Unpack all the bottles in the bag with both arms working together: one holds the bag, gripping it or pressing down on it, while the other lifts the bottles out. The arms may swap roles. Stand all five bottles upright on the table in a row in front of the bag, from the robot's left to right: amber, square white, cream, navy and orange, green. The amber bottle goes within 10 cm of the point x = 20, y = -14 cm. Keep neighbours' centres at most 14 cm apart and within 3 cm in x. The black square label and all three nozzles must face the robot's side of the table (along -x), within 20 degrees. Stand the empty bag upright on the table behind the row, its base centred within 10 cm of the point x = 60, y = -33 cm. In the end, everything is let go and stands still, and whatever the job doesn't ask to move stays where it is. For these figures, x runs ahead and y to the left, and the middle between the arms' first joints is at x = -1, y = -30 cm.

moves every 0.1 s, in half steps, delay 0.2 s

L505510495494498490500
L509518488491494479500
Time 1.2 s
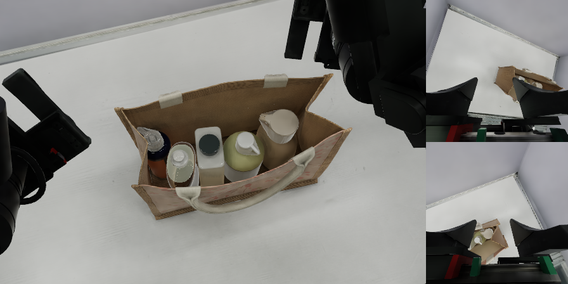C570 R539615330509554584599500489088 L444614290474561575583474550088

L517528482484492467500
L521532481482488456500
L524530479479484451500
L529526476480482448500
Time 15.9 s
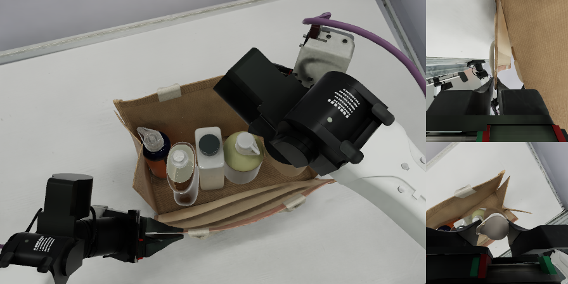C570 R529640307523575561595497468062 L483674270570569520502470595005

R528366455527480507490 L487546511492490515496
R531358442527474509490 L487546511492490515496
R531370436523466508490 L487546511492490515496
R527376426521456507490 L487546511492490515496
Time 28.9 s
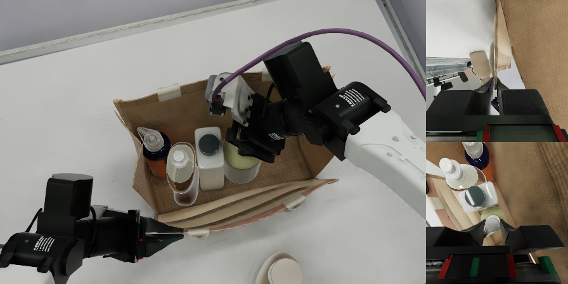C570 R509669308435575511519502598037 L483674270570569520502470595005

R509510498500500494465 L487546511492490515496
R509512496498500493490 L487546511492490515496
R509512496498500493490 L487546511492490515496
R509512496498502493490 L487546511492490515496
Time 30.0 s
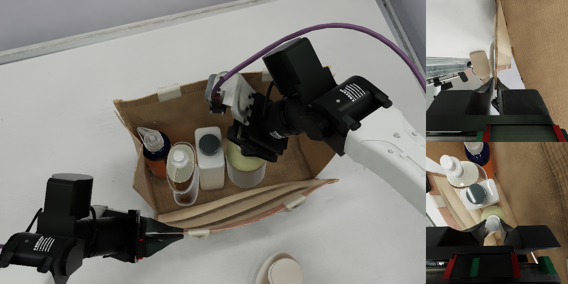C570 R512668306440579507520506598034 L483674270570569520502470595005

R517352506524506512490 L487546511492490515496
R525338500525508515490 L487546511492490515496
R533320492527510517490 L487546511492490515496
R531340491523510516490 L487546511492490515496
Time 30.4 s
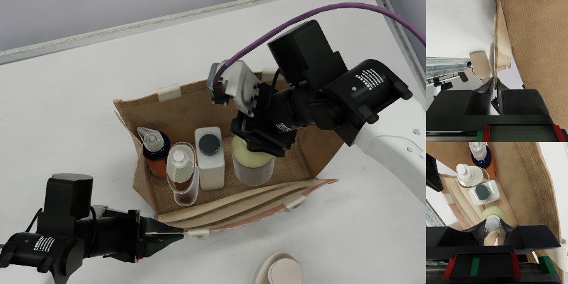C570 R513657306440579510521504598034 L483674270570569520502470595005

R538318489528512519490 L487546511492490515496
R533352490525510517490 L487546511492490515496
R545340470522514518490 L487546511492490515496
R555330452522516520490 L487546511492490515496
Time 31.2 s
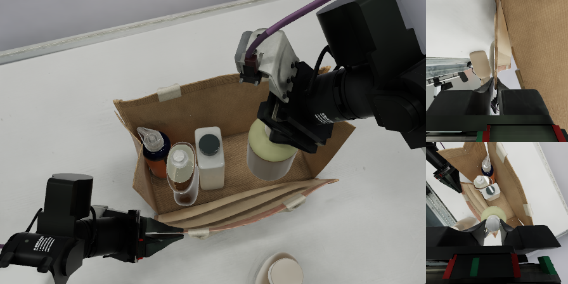C570 R520630300437575519530500596034 L483674270570569520502470595005

R565408454516512512490 L487546511492490515496
R568420451516510512490 L487546511492490515496
R572432450514510512490 L487546511492490515496
R584442445512512511490 L487546511492490515496
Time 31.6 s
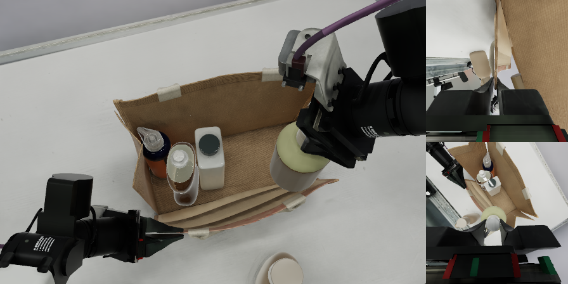C570 R529624293438575522536502593034 L483674270570569520502470595005

R568452449512508509490 L487546511492490515496
R566468444510504509490 L487546511492490515496
R561480445508502508490 L487546511492490515496
R569490445508502508490 L487546511492490515496
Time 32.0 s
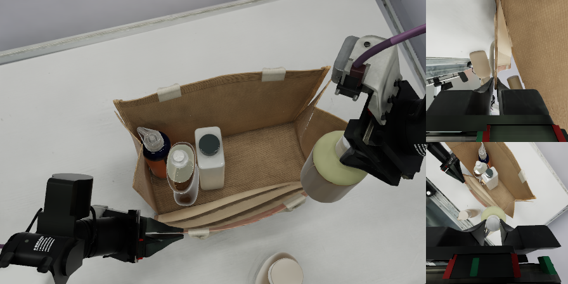C570 R541621288441575528544501590034 L483674270570569520502470595005

R558484457511502507490 L487546511492490515496
R552490455513500507490 L487546511492490515496
R549500453511498507490 L487546511492490515496
R556514450509500506490 L487546511492490515496
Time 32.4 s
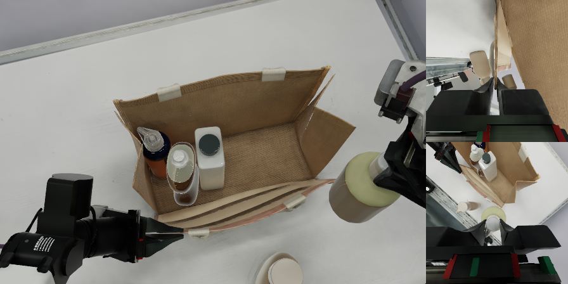C570 R552624282443577530550503587034 L483674270570569520502470595005

R546506458511500505490 L487546511492490515496
R539510460511498505490 L487546511492490515496
R534518461513498507490 L487546511492490515496
R541534461509500506490 L487546511492490515496
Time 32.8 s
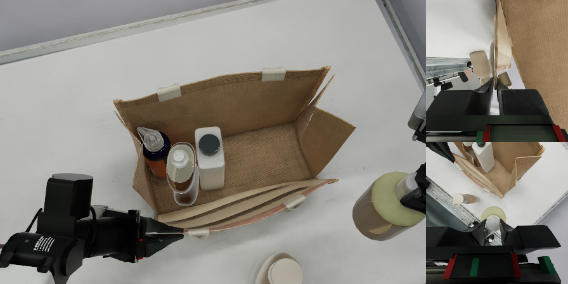C570 R562630277446578532554503584034 L483674270570569520502470595005

R533524467509500504490 L487546511492490515496
R524526469511498505490 L487546511492490515496
R519532472513496505490 L487546511492490515496
R526548469511498507490 L487546511492490515496
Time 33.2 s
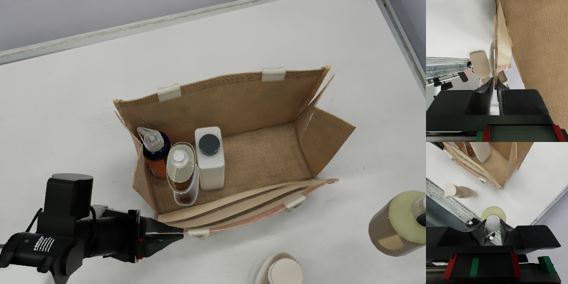C570 R569638272449579533559504581034 L483674270570569520502470595005

R521532481513498505490 L487546511492490515496
R514534487516496504490 L487546511492490515496
R504542491515494506490 L487546511492490515496
R503554488515496508490 L487546511492490515496
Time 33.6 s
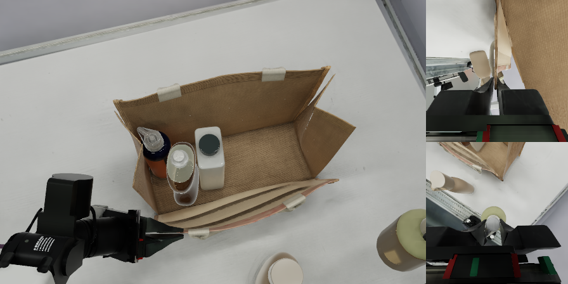C570 R576649268450580534562505578034 L483674270570569520502470595005

R503538495515498506490 L487546511492490515496
R499528506517496504490 L487546511492490515496
R493520513519494505490 L487546511492490515496
R490520514517494506490 L487546511492490515496
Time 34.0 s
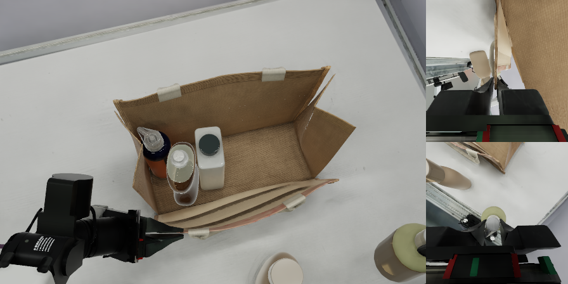C570 R577659265451580533563506577034 L483674270570569520502470595005

R489516512515496508490 L487546511492490515496
R489508512515496508490 L487546511492490515496
R489502512515498506490 L487546511492490515496
R487498511515498506490 L487546511492490515496
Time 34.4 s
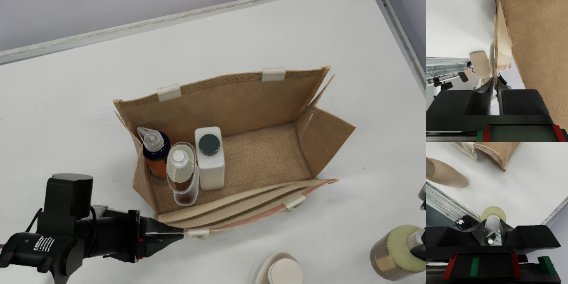C570 R577665265450580534562505578034 L483674270570569520502470595005

R487496511515498508490 L487546511492490515496
R487496509513498507490 L487546511492490515496
R488498507510498509490 L487546511492490515496
R486492507510498509490 L487546511492490515496
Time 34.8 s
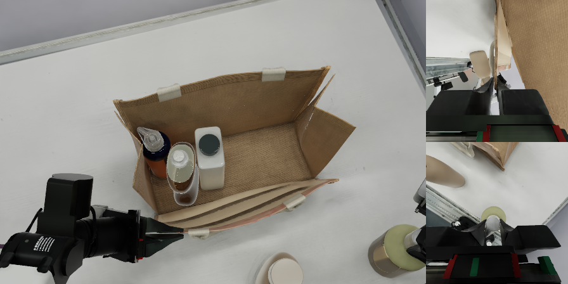C570 R578668265451580535562503579034 L483674270570569520502470595005

R488486507510500509490 L487546511492490515496
R488482507510498509490 L487546511492490515496
R488482507510498509490 L487546511492490515496
R487482509510498509490 L487546511492490515496
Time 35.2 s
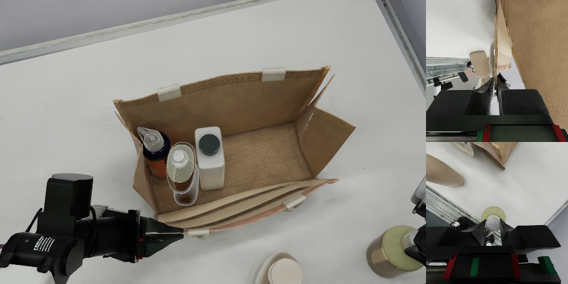C570 R578670265451580535562504579034 L483674270570569520502470595005

R485482509510498509490 L487546511492490515496
R488484507511498507490 L487546511492490515496
R490486506509498506490 L487546511492490515496
R495488503505500503490 L487546511492490515496
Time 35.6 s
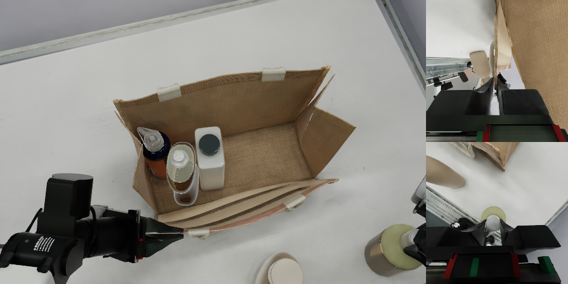C570 R577669266449578537561503579034 L483674270570569520502470595005

R498494501 L487546511492490515496
R500496500 L487546511492490515496
L487546511492490515496
L487546511492490515496
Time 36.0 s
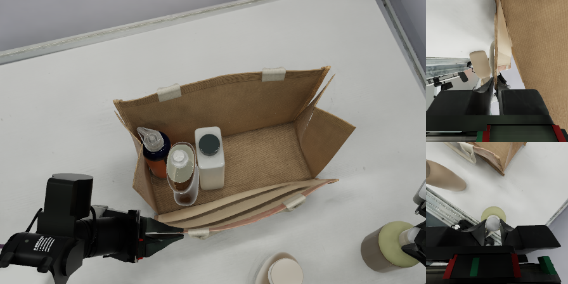C570 R576668266448576538561502579034 L483674270570569520502470595005

R500506500 L487546511492490515496
R500514500 L487546511492490515496
R500516500 L487546511492490515496
R502518500 L487546511492490515496
R500516500498500500533 L487546511492490515496
R500514500498500500533 L487546511492490515496
R500512500498500500531 L487546511492490515496
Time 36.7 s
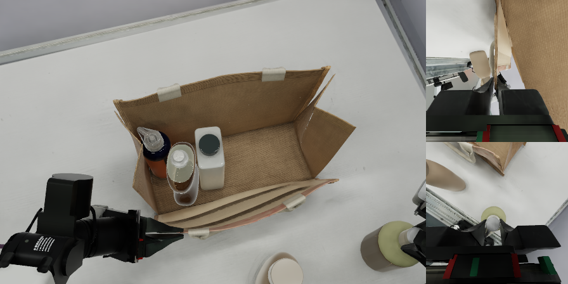C570 R576668267448576539561502579034 L483674270570569520502470595005

R505518495 L487546511492490515496
R506520491493502496500 L487546511492490515496
R507520489491502496500 L487546511492490515496
R507520489491502496500 L487546511492490515496
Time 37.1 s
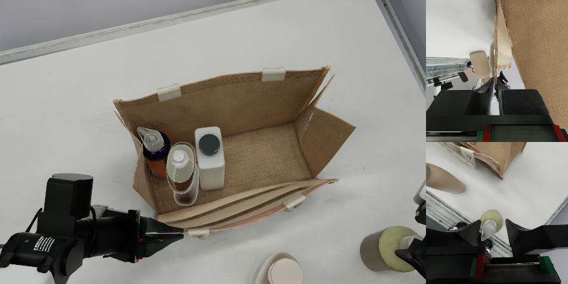C570 R575667268446573542561499579065 L483674270570569520502470595005

R514486487493502496500 L487546511492490515496
R518452484495502497500 L487546511492490515496
R511410490495496497500 L487546511492490515496
R499376496497490497500 L487546511492490515496
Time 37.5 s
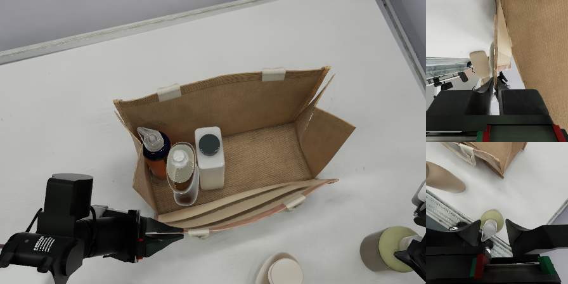C570 R576668267447574540561501579065 L483674270570569520502470595005

R457384514495476503500 L487546511492490515496
R422404524490468506500 L487546511492490515496
R404438528487468509500 L487546511492490515496
R412456531488480507500 L487546511492490515496
